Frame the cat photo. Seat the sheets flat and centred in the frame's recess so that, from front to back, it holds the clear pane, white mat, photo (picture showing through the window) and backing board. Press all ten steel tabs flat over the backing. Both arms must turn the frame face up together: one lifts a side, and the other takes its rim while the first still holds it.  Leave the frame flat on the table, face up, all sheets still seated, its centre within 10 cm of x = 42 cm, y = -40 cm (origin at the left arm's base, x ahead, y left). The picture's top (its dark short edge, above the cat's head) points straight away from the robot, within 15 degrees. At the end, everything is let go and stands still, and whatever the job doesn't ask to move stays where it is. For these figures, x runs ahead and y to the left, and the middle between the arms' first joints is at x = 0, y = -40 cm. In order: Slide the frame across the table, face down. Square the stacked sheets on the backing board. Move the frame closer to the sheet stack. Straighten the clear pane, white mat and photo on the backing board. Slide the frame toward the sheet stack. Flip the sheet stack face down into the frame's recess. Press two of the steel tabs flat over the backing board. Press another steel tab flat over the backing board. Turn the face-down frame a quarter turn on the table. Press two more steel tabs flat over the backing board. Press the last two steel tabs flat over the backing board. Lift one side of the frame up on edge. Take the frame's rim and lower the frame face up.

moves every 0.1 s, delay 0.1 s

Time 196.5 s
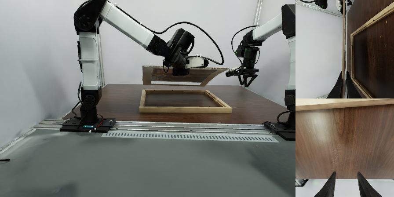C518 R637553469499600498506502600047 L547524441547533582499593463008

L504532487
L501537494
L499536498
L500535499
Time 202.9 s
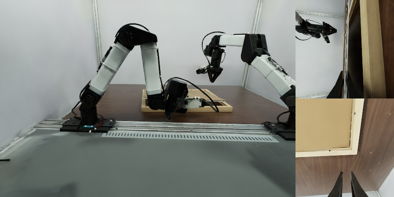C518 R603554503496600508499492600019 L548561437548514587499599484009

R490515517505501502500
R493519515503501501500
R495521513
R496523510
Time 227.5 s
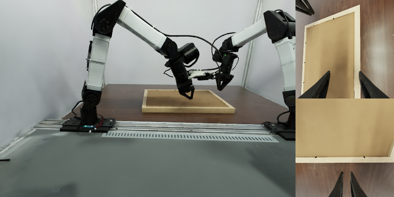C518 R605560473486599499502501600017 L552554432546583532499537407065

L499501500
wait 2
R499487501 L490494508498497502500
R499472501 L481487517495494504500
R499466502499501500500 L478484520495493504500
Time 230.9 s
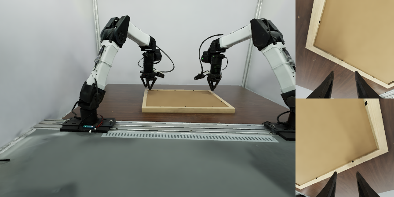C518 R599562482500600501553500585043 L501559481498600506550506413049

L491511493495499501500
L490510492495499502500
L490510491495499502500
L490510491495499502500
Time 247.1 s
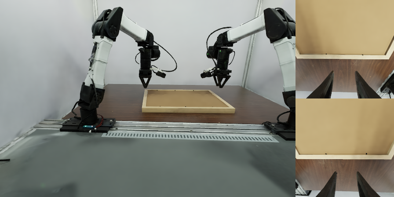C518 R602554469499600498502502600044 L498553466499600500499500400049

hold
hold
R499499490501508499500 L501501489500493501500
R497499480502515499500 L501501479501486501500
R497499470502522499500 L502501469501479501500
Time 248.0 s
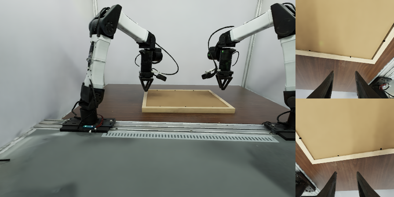C518 R601554456500600496528504596044 L498554453497600497522498402049

R495501471506532499500 L504498472506470499500
R496511478505527499500 L502509478505475500500
R498518484505522499500 L501515486506481499500
R499518493505515499500 L501514494506487499500
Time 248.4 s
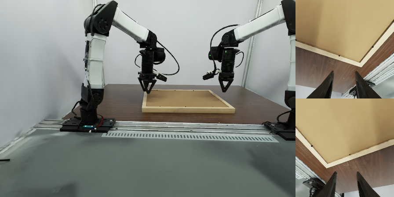C518 R600556446500600496549503587044 L499557445496600497542499409049

R499518499505510500500 L502513499506491498500
R498515504506506500500 L504509503506494497500
R499516504506504500500 L503510504506496498500
R499515503505503500500 L502510503505498499500
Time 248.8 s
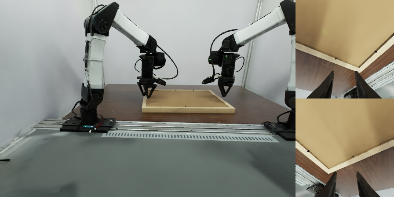C518 R599561446500600498555502584044 L499562444496600497547499412049

R500515502504502499500 L502509503505498499500
R500514502504502499500 L501510502505498500500
R500514502504502499500 L500511501504498500500
R501515501503502498500 L499511501504498501500
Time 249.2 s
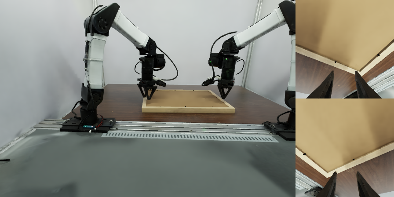C518 R599563446499600499556502583044 L499564444498600499548500412049

R501514501503501498500 L500510501503499501500
R501512501502501498500 L500508501503499501500
R501511500502501498500 L499506500503499501500
R502510499501501498500 L498505500503499501500
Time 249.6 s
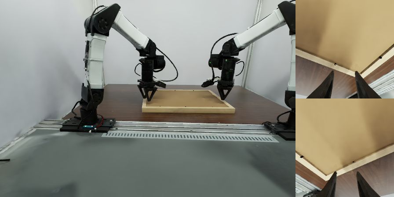C518 R599564446498600500556501583044 L500565445499600499548500412049

R502510498501501497500 L498505499503499502500
R502509498501501497500 L498504500503499501500
R502509498501501497500 L499503500503499501500
R502508498
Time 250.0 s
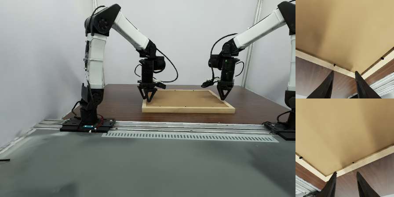C518 R599566446499600500556500583044 L499566444497600500548502412049

R502505500 L500499502
R501502501 L500498501
L500498500
L500498500
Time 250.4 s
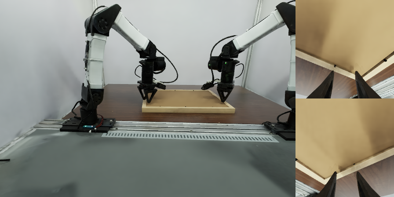C518 R599567446501600501557498582044 L499567445497600502549503413049

L500497500
L500497500
L500497500
L500497500
L500498500
hold
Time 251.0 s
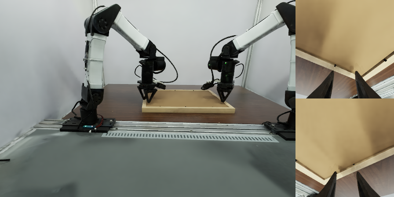C518 R599567446501600501557498582044 L499566445497600502549503413049

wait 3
R501503500501495500500 L499504499501504501500
R501507499503490499500 L498507499502509501500
R501509499503490499500 L497510499502509502500
R500507502503491499500 L499510500502508501500
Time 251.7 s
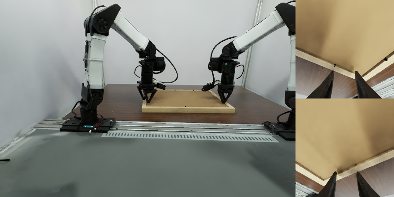C518 R600569444503600501553498585044 L498568444496600502546504411049

R499504504503492500500 L501508501502508500500
R500505503501491501500 L500507500501508500500
R500506501501487501500 L499506499500512501500
R501506500500483501500 L499506498500515501500
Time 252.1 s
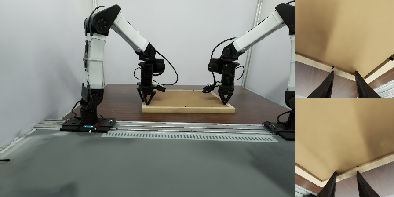C518 R600570444503600502548497588044 L498569444496600503541505409049

R502506499500481501500 L499505498499517501500
R503506499500480500500 L499506498499517501500
R504506498499480499500 L498506497499517501500
R505506497499481499500 L498506497499518501500
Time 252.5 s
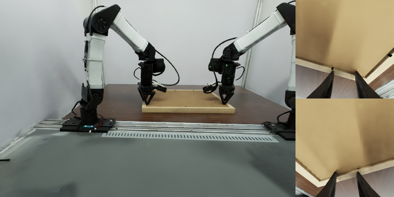C518 R599570445500600503535497594044 L498569444497600504530505405049

R505507496498479498500 L498507496499521501500
R505507496498477498500 L498508496498523502500
R505507496498476498500 L499508496498523502500
R505507496498477497500 L499509496498522503500
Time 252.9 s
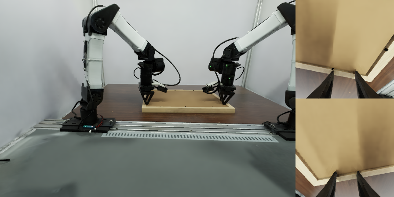C518 R598570445498600504518496598044 L498568444498600505514506401049

R505507495497478497500 L501509496497521502500
R505507495497479497500 L502509496496520502500
R506507495495484497500 L503509495495515501500
R506507495494489496500 L504509495494511501500
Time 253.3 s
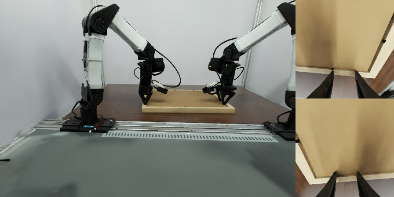C518 R598570445497600504501496600044 L497568443497600506499506400049

R507507495494493496500 L505509495494507500500
R508506495494495496500 L506509495494505500500
R508506495495497496500 L506509496494504500500
R508506495495497496500 L506509496494503500500
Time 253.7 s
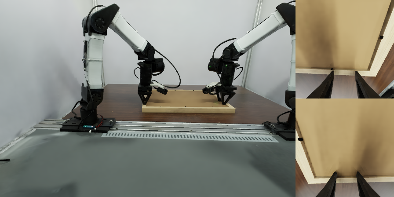C518 R597570445497600503497497600044 L497568443496600505495505400049

R508506495495498496500 L506509496495503499500
R508506495495498496500 L506509496496502498500
R508506495495498496500 L506508496496501498500
R508506495495498496500 L505508496496501498500
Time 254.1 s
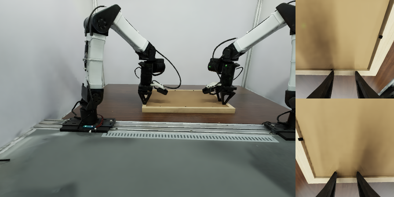C518 R597570445497600503497497600044 L497569443495600504493503400049

R508506495495498496500 L505508496496501498500
R508506495495498496500 L506508496496501498500
R508506495496498496500 L505508496496500498500
R508506496496498496500 L505508496496500498500
R508506495496498496500 L505508496496500497500
R508506495496498496500 L505508496496500497500
R506505496500499497500 L503503499498498496500
R504504497503500497500 L501499500499495496500
R503504497504500497500 L500498500499495496500
R504504496503505497500 L501494500499490496500
R505505497501509498500 L501491500500487496500
R505505496499511498500 L501489500501486496500
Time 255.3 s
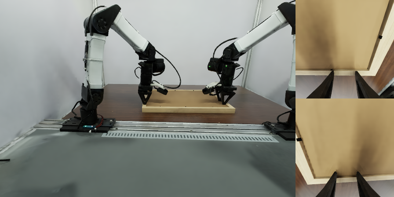C518 R597570445499600507499493600044 L498569443495600503496502400049

R505506495497509498500 L501489501502484497500
R505506495495506498500 L501487502504482497500
R505507495494504498500 L501487503505480498500
R504507495493503499500 L501486504506479498500
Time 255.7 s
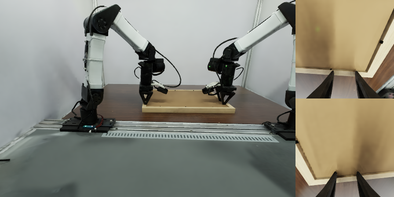C518 R598570445499600507504493600044 L498568443497600502509502400049

R504508495490502499500 L501488505507478499500
R505509495487502499500 L502491505509476500500
R504509494486502499500 L501492506508481500500
R504509494487501499500 L501494506507486500500
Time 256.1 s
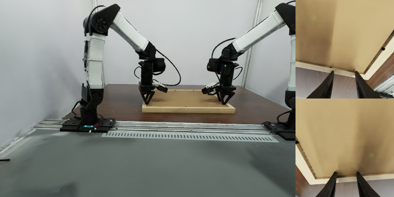C518 R598570445500600501506499600044 L499568442496600503525504403049

R504508494490500499500 L499494507506491500500
R504508494491500500500 L498494507506493500500
R504509494492500500500 L498494507506495500500
R504509494493500500500 L499494507506496500500
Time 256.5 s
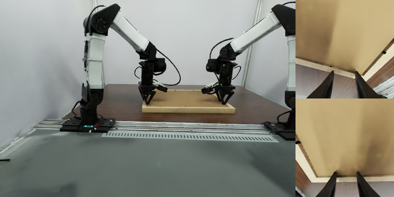C518 R598570445501600498506502600044 L499568442496600504530505405049

R504509494493500500500 L499494507505496500500
R504509494493500500500 L499494506505496500500
R504509494493500500500 L499494505505497500500
R504509494494500500500 L500494504504498499500
